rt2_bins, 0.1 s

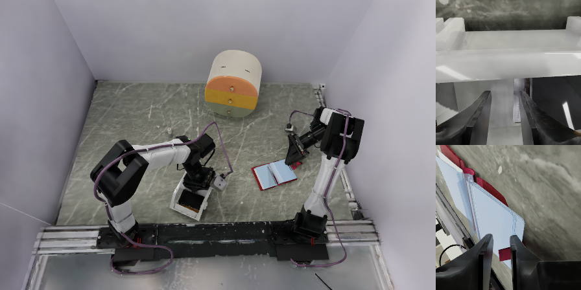R 291 -312 20, -25 76 -61, 18 -58 -80, 18. L 179 65 22, -27 -31 -91, -90 41 13, 24. Camera -175 35 938, 51 -5 -86, -3 -100 4

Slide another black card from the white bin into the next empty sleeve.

0 128 128 128 128 128 128 201 128 128 129 128 128 128 188
